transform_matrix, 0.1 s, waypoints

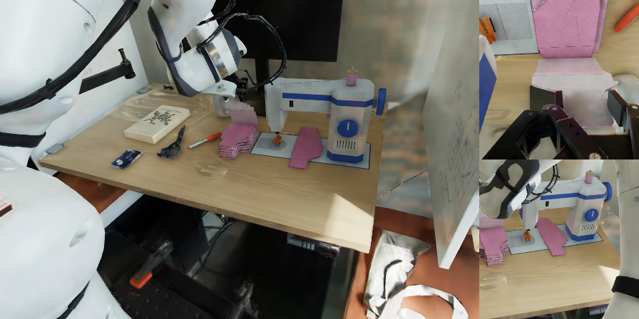R 732 250 172, 47 11 -87, -18 98 2, 53. Camera -14 -303 610, 64 48 -60, 53 -84 -11
matrix: -0.862 -0.181 0.474 0.732 -0.149 0.983 0.106 0.250 -0.485 0.020 -0.874 0.172; gripper: 0.053

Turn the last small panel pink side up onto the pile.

matrix: -0.852 -0.206 0.481 0.688 -0.179 0.979 0.102 0.245 -0.491 0.001 -0.871 0.142; gripper: 0.035
